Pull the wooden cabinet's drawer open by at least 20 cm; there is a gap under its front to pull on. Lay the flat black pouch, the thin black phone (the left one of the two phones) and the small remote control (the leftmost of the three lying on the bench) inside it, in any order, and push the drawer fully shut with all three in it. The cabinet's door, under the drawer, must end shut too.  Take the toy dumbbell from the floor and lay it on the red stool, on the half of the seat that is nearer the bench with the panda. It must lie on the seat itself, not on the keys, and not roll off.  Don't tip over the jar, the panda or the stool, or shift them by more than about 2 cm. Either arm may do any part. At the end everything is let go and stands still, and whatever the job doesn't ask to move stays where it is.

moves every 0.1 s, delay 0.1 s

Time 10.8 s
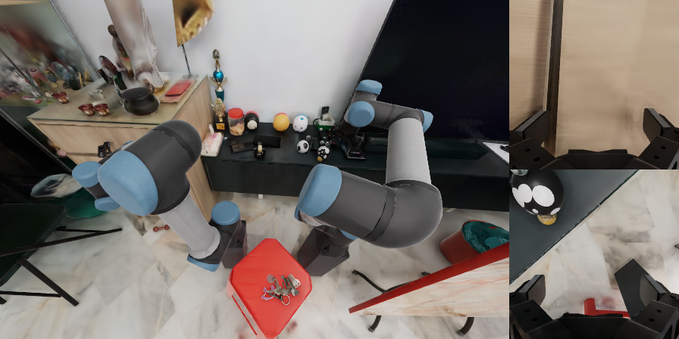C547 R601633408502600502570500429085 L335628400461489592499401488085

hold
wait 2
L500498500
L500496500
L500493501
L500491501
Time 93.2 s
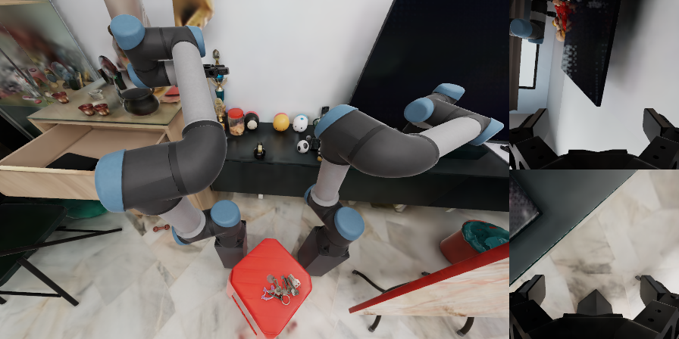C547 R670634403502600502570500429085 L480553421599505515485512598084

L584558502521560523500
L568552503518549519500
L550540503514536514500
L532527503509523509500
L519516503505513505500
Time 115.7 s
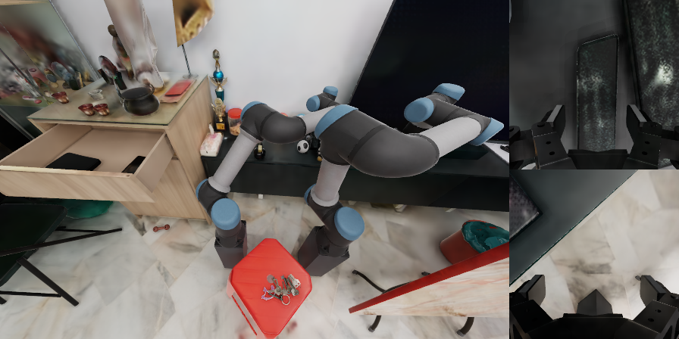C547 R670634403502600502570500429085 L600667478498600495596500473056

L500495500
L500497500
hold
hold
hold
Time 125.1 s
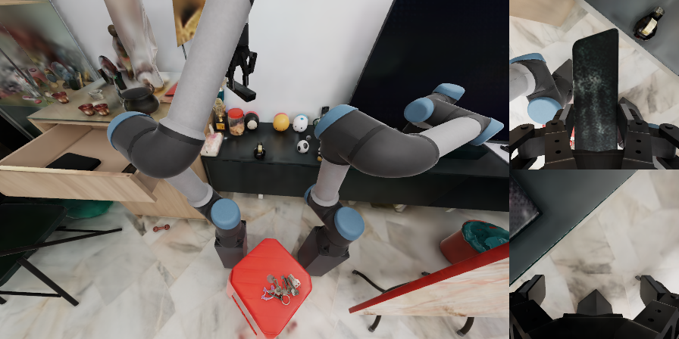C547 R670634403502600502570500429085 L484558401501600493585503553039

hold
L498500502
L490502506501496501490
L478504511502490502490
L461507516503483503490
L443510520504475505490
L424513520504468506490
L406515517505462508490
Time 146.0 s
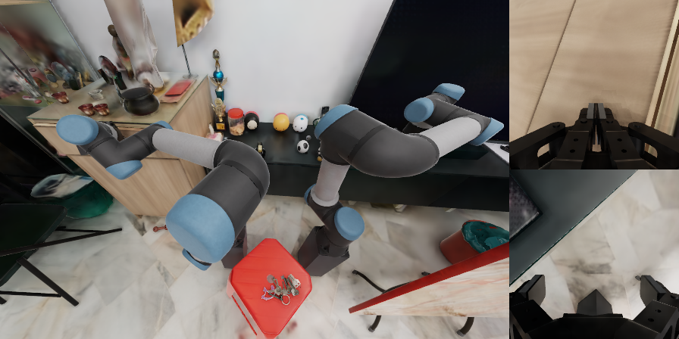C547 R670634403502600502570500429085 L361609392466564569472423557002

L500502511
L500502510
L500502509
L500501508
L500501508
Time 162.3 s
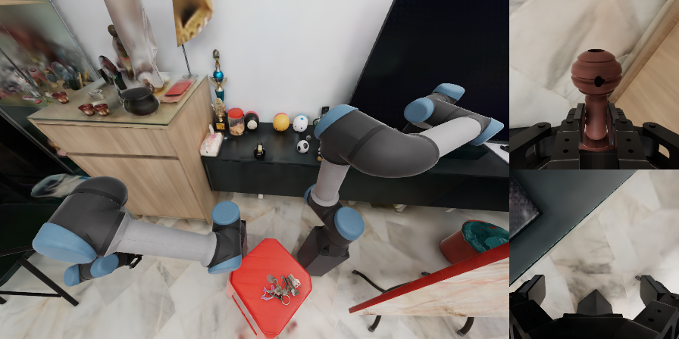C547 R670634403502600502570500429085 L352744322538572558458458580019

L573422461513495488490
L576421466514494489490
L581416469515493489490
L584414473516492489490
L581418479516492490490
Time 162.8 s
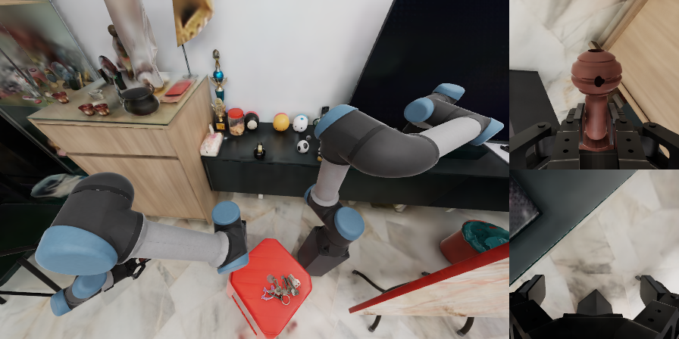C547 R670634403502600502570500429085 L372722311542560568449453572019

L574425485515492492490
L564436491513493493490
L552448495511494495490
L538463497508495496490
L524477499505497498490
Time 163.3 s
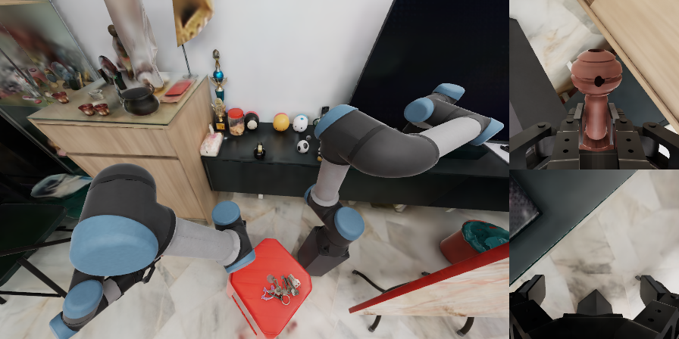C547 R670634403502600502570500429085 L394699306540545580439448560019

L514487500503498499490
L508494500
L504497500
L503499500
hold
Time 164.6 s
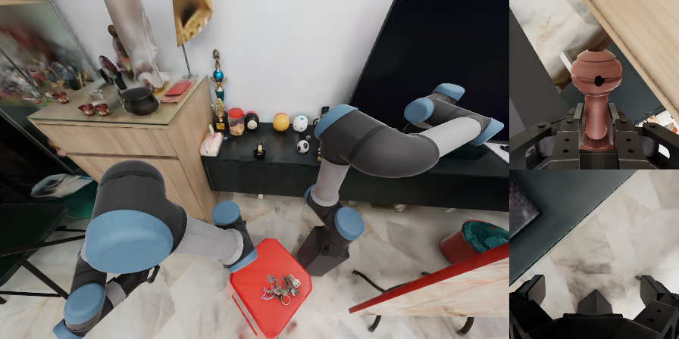C547 R670634403502600502570500429085 L398696305539543582438447557019

L552495453497494515490
L569494445495492519490
L587494441492491522490
L603494442490490524490
L618495447487489525490
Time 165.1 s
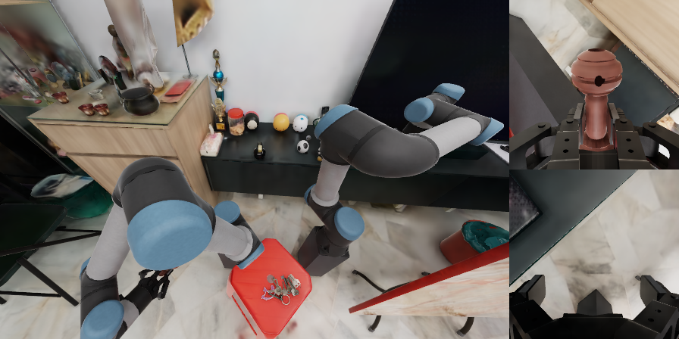C547 R670634403502600502570500429085 L417694289523552582444438555019

L594497462489492519490
L603499471487491518490
L610500482485491517490
L623502492482491517490
L599502498485493513490
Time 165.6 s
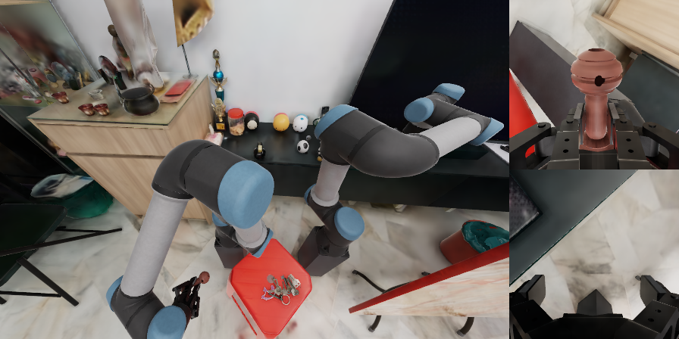C547 R670634403502600502570500429085 L450693279503565576452435558019

L604503509483493511490
L605504521482493509490
L610505533481492507490
L610507544480492506490
L603507553481492503490
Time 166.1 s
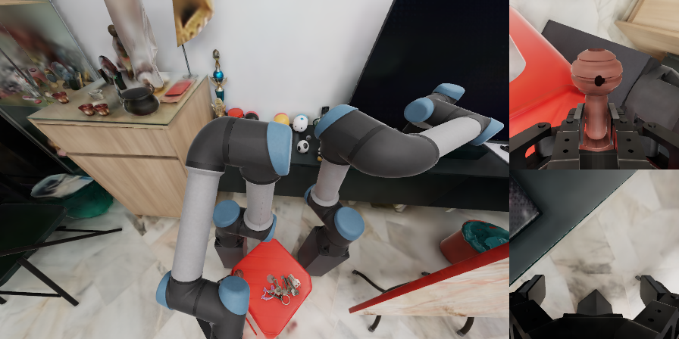C547 R670634403502600502570500429085 L479694282490576564454440565019

L591508559483493501490
L577508560485494499490
L562507556488495498490
L547506548491496498490
L533504536493497498490
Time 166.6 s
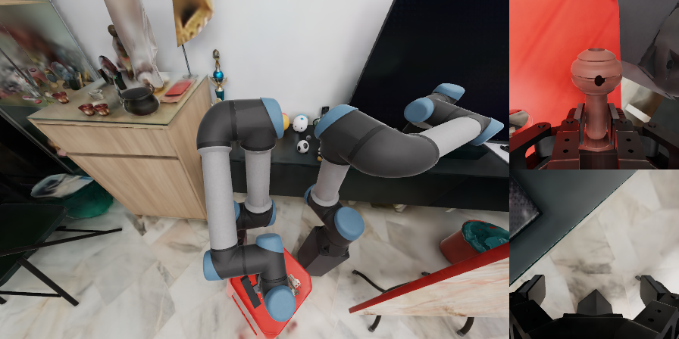C547 R670634403502600502570500429085 L506696298485586549450450571019

L520503523496498499490
L511502513497499499490
L506501506
L503500502
hold
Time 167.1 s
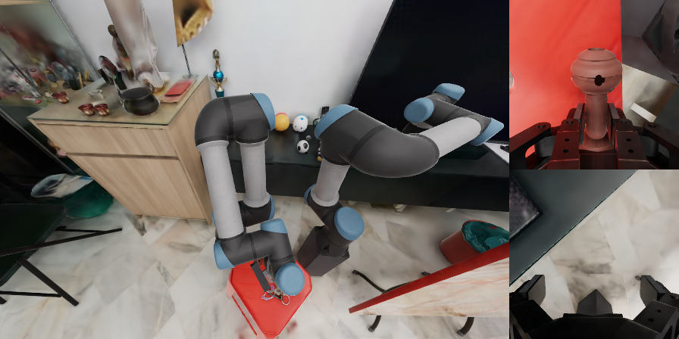C547 R670634403502600502570500429085 L512697306485588545448454572019

hold
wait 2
L500506499
L500512500
L500514500
L500513500
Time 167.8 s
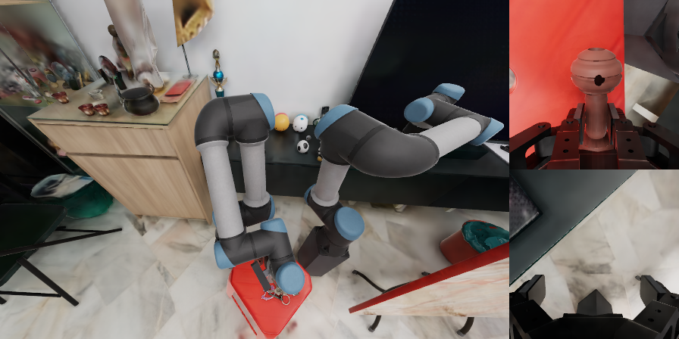C547 R670634403502600502570500429085 L512698306485589544448455573019

L500511500
L499509501
L499507501
L499505501
L499504501
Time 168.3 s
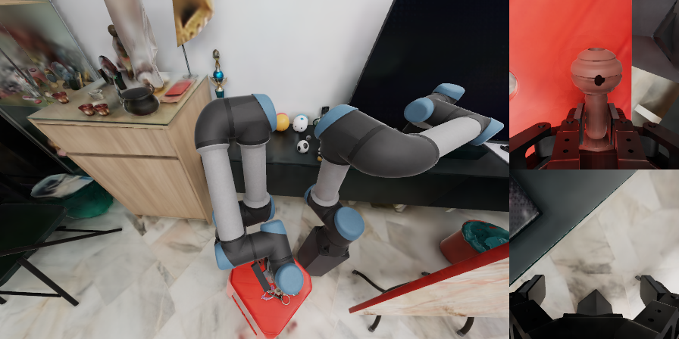C547 R670634403502600502570500429085 L513701306485589544448455573019

L499502500501500500516
L500501500501500500516
L500501500501500500516
L500500500501500500516
L500500500500500500513
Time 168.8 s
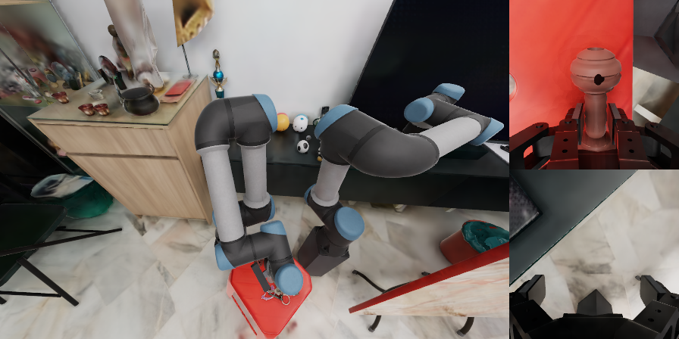C547 R670634403502600502570500429085 L512702306485588545448455572035

hold
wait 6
L501495497
L502489495
L502484492
L503481491
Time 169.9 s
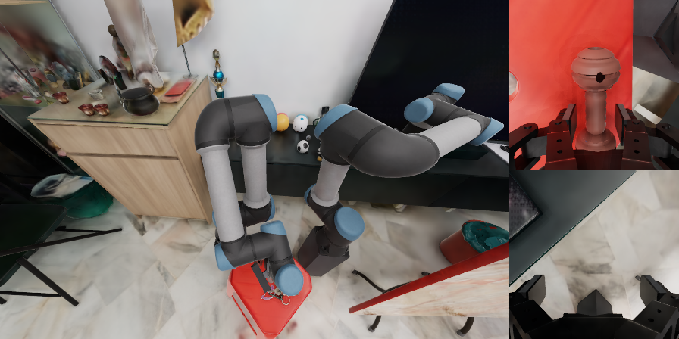C547 R670634403502600502570500429085 L513701305485588544448455573035

L503479490
L503483492
L502482493
L502481495
L502479495
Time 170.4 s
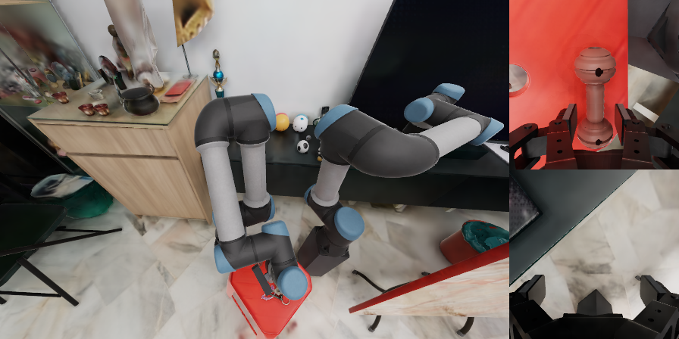C547 R670634403502600502570500429085 L513695303485588544448455573035

L502477496
L502476496
L502476496
L502476496
L502475496
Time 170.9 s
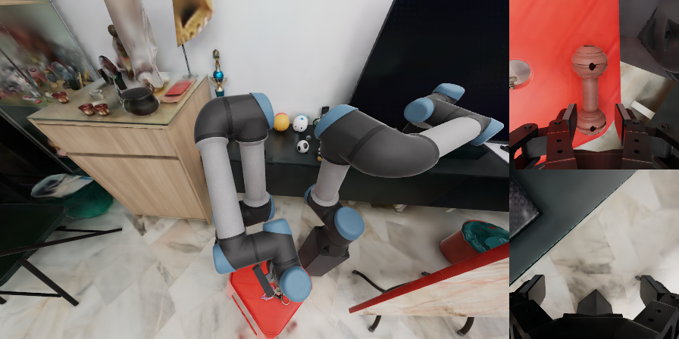C547 R670634403502600502570500429085 L514689301485588544448455573035

L501481497
L501486498
L501492499
L500496499
hold
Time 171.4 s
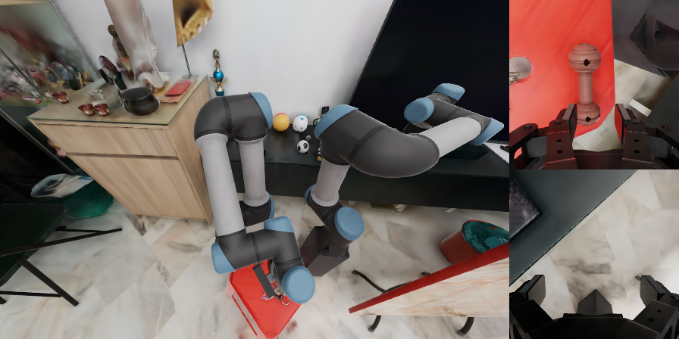C547 R670634403502600502570500429085 L514683300485588544448455573035

hold
hold
hold
hold
hold
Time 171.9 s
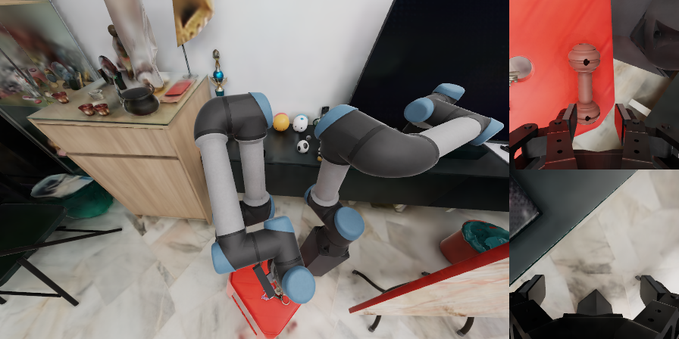C547 R670634403502600502570500429085 L514683300485588544448455573035

hold
hold
hold
hold
hold
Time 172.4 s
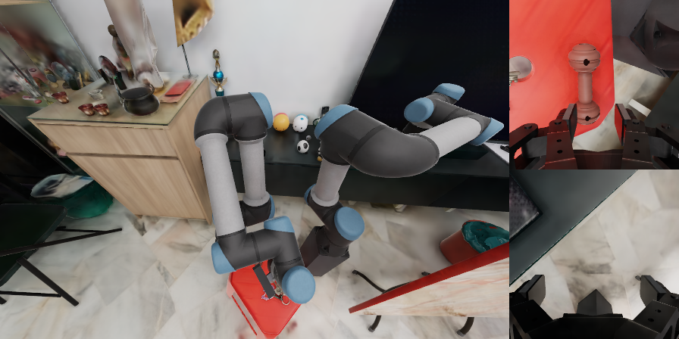C547 R670634403502600502570500429085 L514683300485588544448455573035

hold
hold
hold
hold
hold
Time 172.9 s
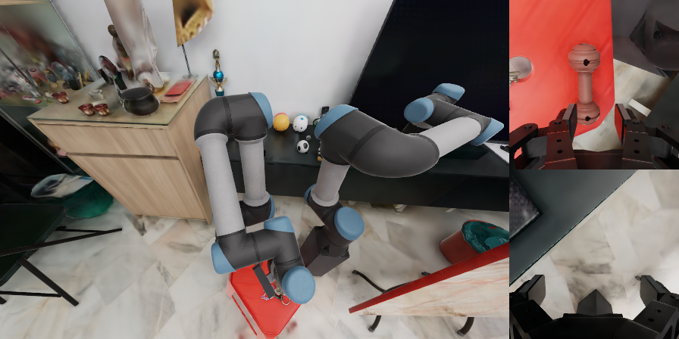C547 R670634403502600502570500429085 L514683300485588544448455573035

done
